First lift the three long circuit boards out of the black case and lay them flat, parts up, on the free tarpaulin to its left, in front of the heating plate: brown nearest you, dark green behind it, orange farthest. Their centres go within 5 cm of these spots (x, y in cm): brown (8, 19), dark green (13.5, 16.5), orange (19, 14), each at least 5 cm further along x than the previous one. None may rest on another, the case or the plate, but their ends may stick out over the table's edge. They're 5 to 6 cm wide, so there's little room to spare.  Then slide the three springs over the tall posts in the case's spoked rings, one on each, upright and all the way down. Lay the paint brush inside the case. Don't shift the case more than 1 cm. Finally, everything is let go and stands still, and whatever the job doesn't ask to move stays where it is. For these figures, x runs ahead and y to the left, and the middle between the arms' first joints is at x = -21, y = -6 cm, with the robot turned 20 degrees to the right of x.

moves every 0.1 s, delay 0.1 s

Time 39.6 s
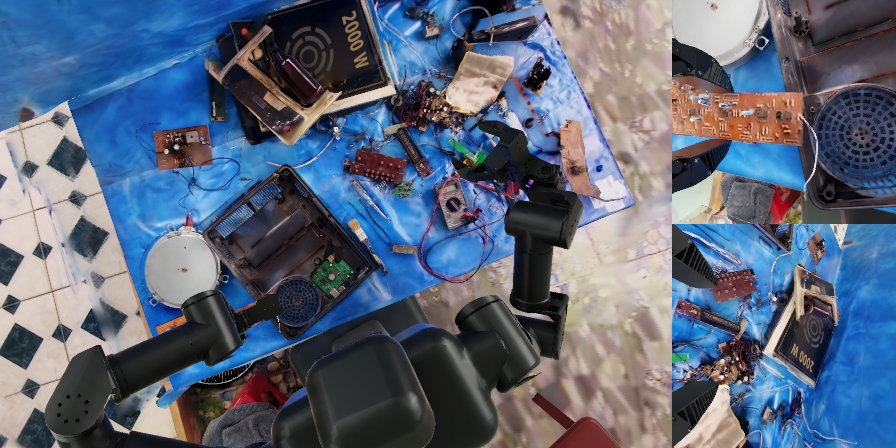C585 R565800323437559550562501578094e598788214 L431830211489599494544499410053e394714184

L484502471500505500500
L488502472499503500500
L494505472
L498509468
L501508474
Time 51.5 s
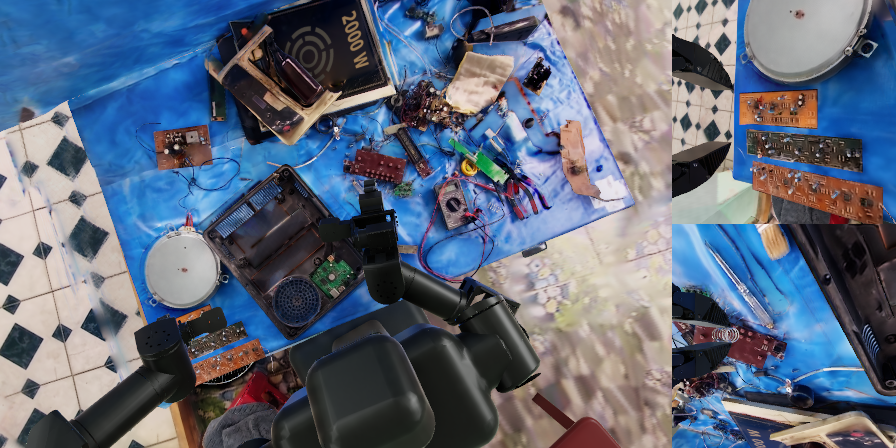C585 R515829300497581558481442580017e581794218 L397824206475596489539499408059e391706162

R484489498502502518500e513497503
R483489498502501518500e515496506
R479488499502500519500
R478490497501500519500
R479491498501500519500
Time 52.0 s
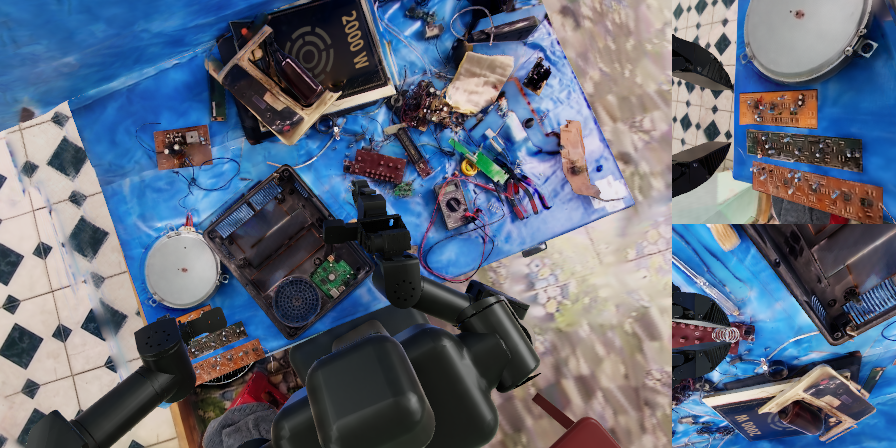C585 R507825299473575560501438578017e585793216 L397824206475596489539499408059e391706162

R478491498500500519500e507497492
R477492498499501518500e504498494
R475493498499500518500
R471495497497499518500
R473496498496500518500
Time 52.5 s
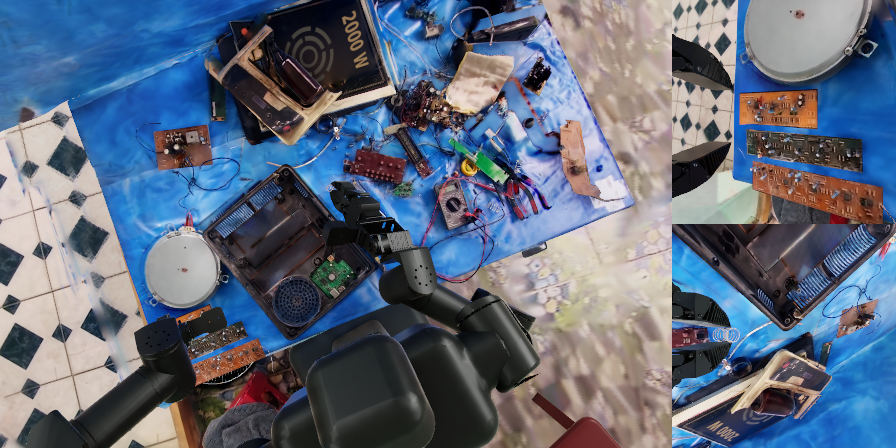C585 R491821297446561558523445580017e586792210 L397824206475596489539499408059e391706162

R471498499495501518500e495501499
R471501498493501517500e495502505
R469501500493500516500
R468502500491500516500
R470505500489502514500e484504507
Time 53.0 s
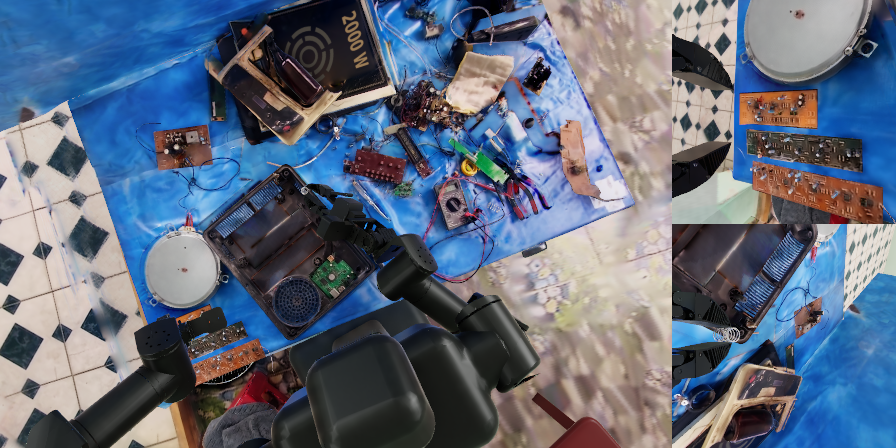C585 R475821295428549550538467586017e581793208 L397824206475596489539499408059e391706162

R473505501489503512500e487504511
R483504501494501507500
R486505500493501506500
R486506501491502506500e493502510
R486505501492502506500e496502514
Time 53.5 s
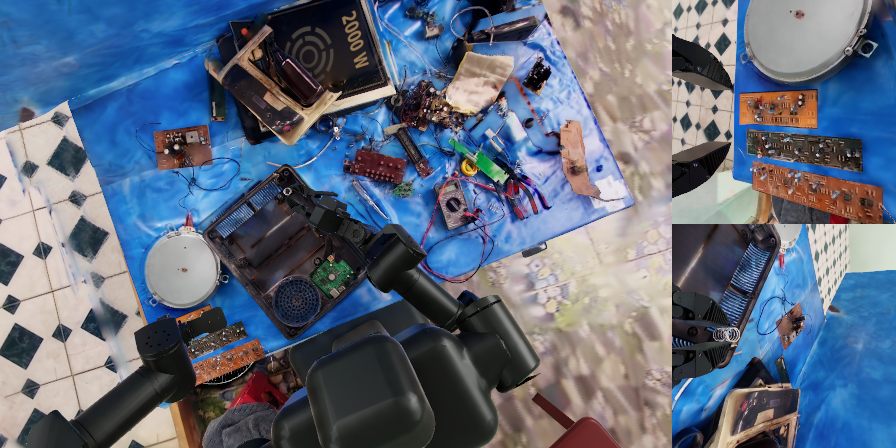C585 R465824294423545545544486589017e575794210 L397824206475596489539499408059e391706162

R492504502496501503500
R493505499496501500500
R494505500496501499500e501500515
R494504500497501500500e505500519
R497505501498500499500
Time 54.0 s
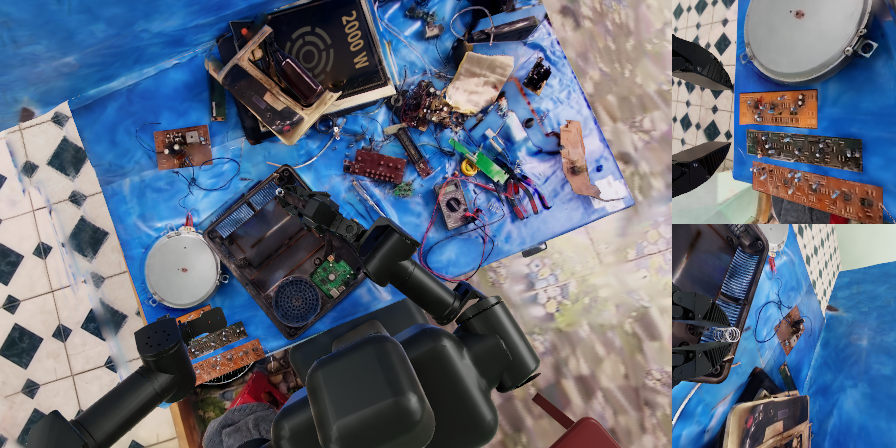C585 R461826295423547544548496588017e574795216 L397824206475596489539499408059e391706162

R496505499497500499500
R496505500
R496504500498500500500e505499517
R496504500497500500500e508498520
R499501502
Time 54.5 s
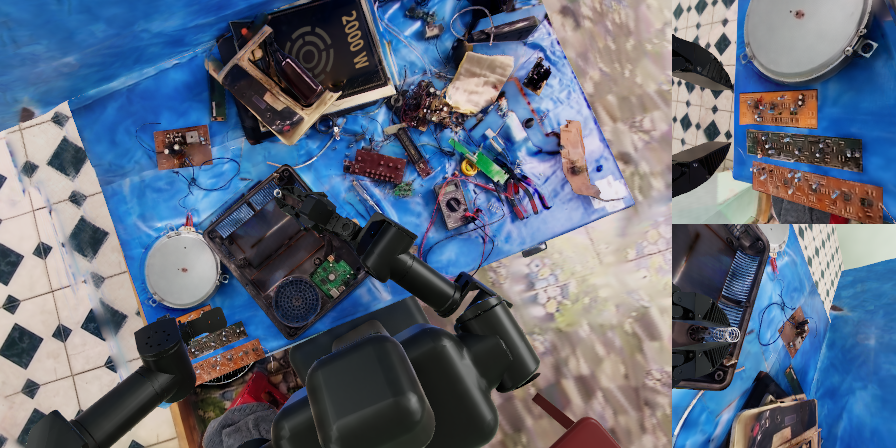C585 R460829294424550541548500588017e575795220 L397824206475596489539499408059e391706162

hold
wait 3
R500502499
R500503498
R500504497
R500506497e509498510
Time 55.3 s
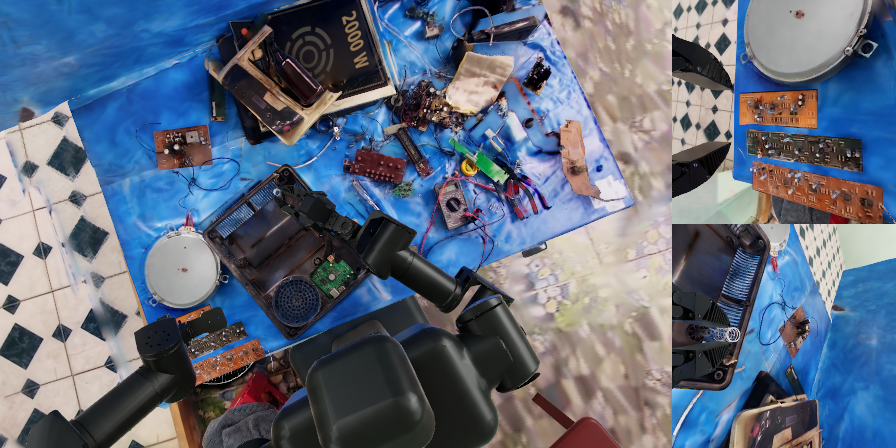C585 R459829294424550541548500588017e576794223 L397824206475596489539499408059e391706162

R501507498e510497513
R501506501
R499503500
R499503500
R499503500e505498509
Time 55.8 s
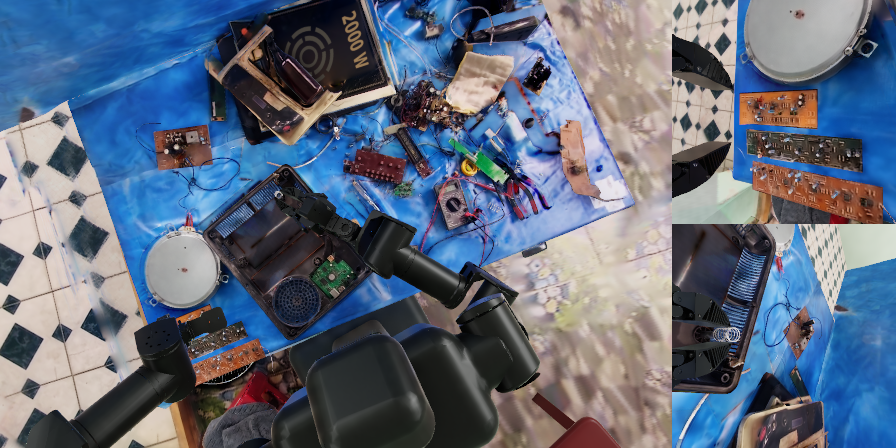C585 R460832293424550541548500588017e579794226 L397824206475596489539499408059e391706162

R500503500e506498510
R501503501
R499503500
R499503501
R500503501
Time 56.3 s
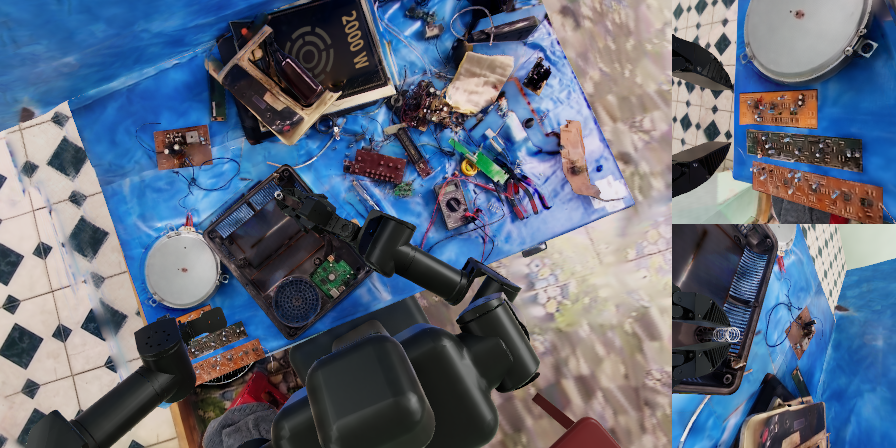C585 R460834293424550541548500588017e580793228 L397824206475596489539499408059e391706162

R500502500e504498508
R500503500e504498509
R500503501
R499503500
R499504500
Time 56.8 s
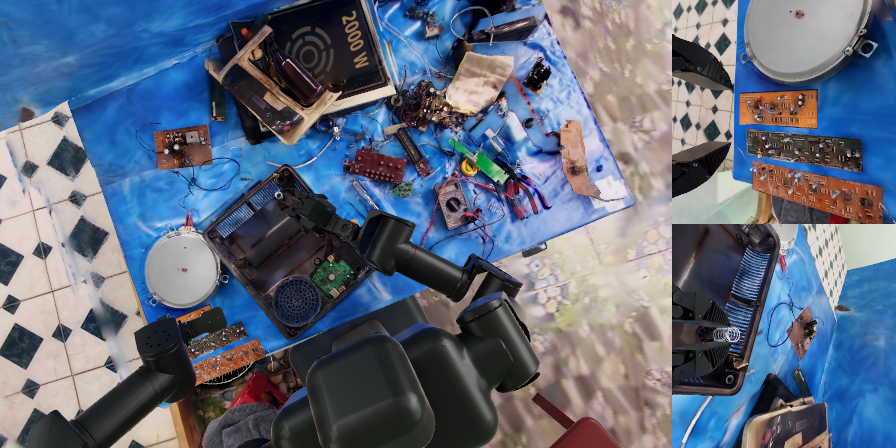C585 R460835293424550541548500588017e581793230 L397824206475596489539499408059e391706162

R499504501
R500504501
R499505501e502498506
R499505500e502498506
R500504500
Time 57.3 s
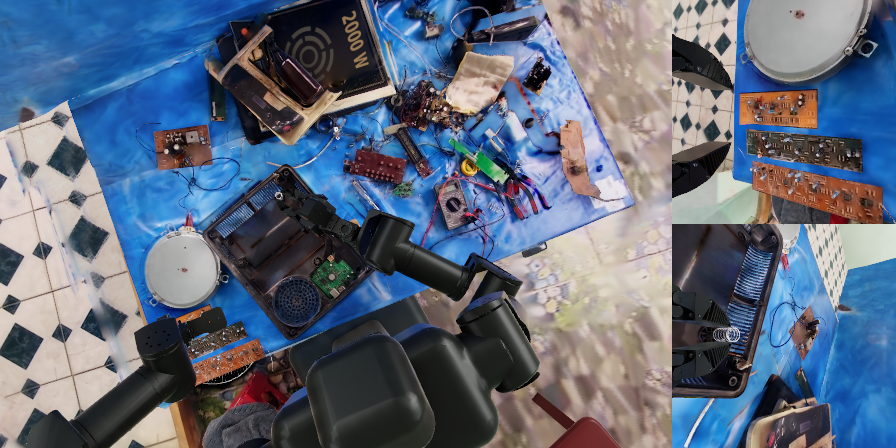C585 R460838293424550541548500588017e581792231 L397824206475596489539499408059e391706162

R500504500
R500505501
R500506500
R500505500
R499505500
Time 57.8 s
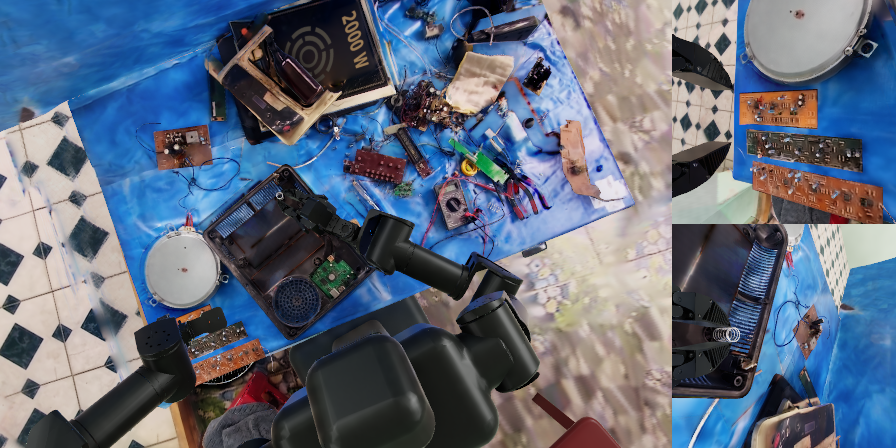C585 R460840293424550541548500588017e581792232 L397824206475596489539499408059e391706162

R499505500
R499503500e501499505
R499500500500500500514e502498506
R500500501501500500508
R499500500500500500505
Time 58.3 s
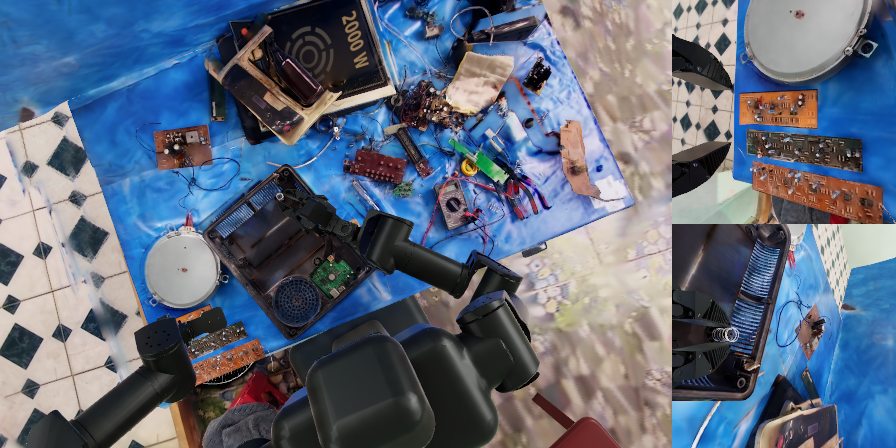C585 R460841293424550541548500588024e581792233 L397824206475596489539499408059e391706162

hold
hold
hold
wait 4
R508492496
R517483491
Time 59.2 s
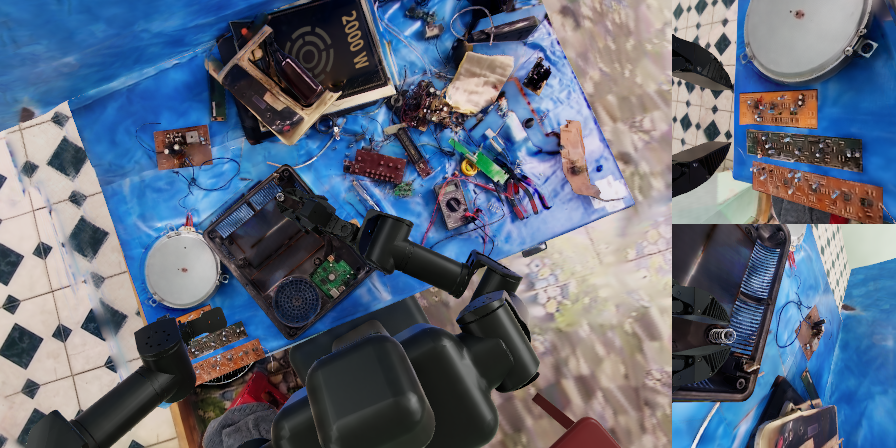C585 R460840292424550541548501588025e584791233 L397824206475596489539499408059e391706162

R531476495503497497500
R540473500505495494500
R540477505507493491500
R535484503507491490500
R523491502505493493500
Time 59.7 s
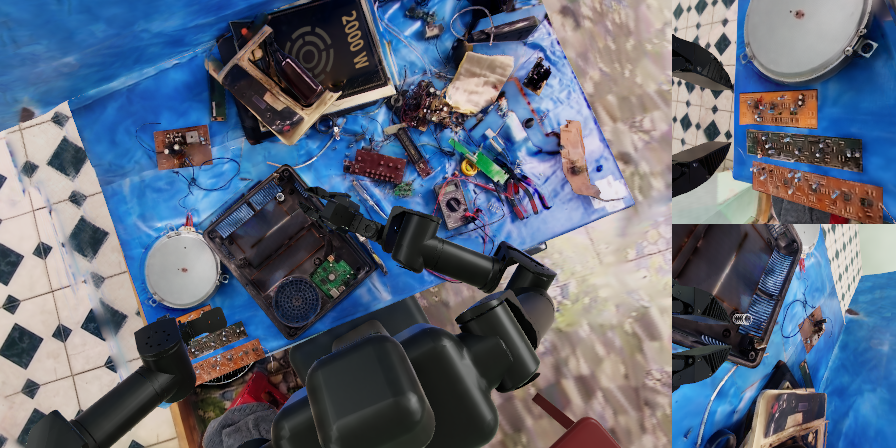C585 R476830293426555539540489591025e598785236 L397824206475596489539499408059e391706162

R523492503505493492500
R530493502506491490500
R526492505506494492500e520482508
R526493504506494493500e519482505
R531495502506493491500
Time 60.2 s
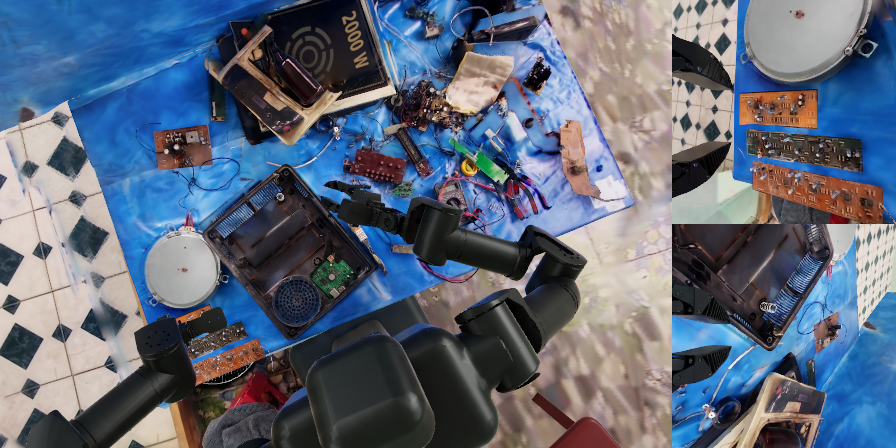C585 R491826295430562535524475594025e610773244 L397824206475596489539499408059e391706162

R533494506506493491500
R532495504505493492500
R535496504506493491500
R536496504506493491500
R535496504506492491500
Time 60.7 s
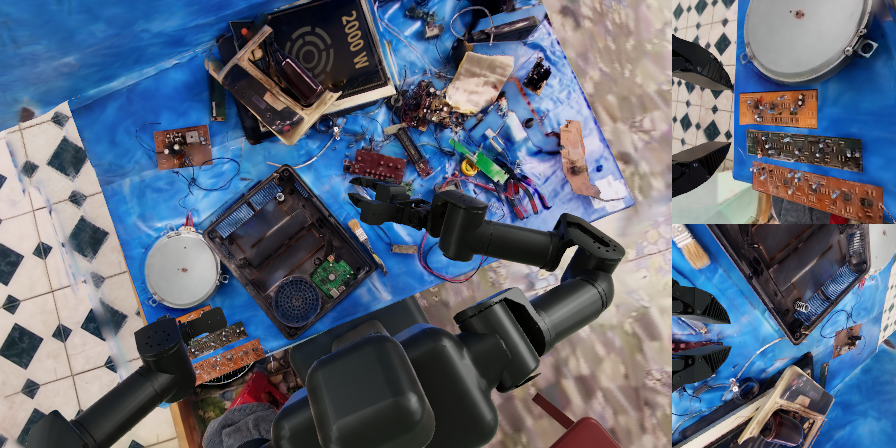C585 R508824298436569535508461592025e621756249 L397824206475596489539499408059e391706162

R536498504506492491500
R536498503505493491500
R523499501503496494500e508469506
R523500501503495495500e504464509
R529501500503494494500
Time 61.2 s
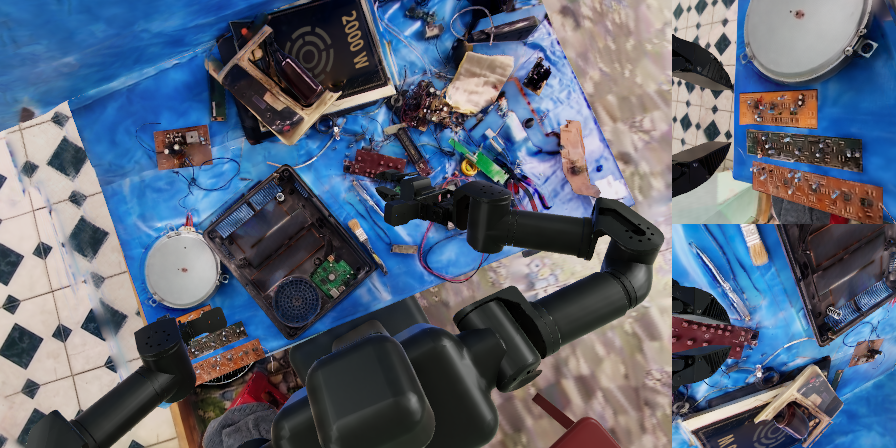C585 R523822301441573534494454588025e629738252 L397824206475596489539499408059e391706162

R523501503503495494500
R526503501503496494500
R520500501503497496500
R524501502503497495500
R530499504504494493500
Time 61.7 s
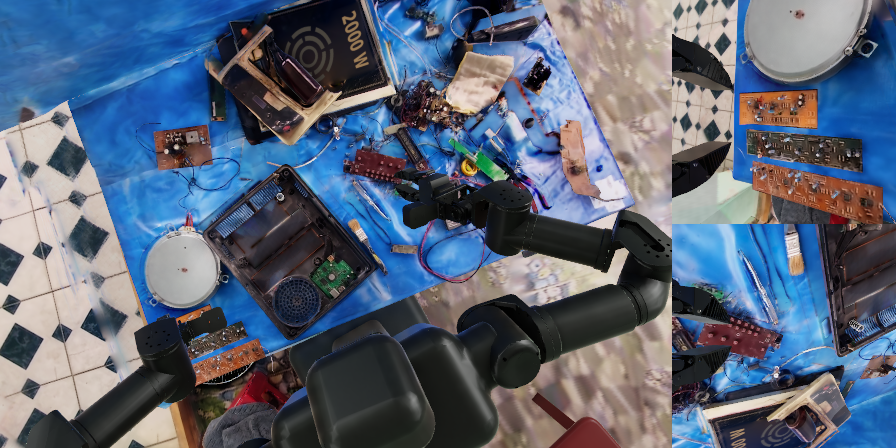C585 R534822303446577535483449584025e633734245 L397824206475596489539499408059e391706162

R538501505505494492500
R526501504503497495500
R526502503503497494500
R531501504505494493500
R539504505505494492500
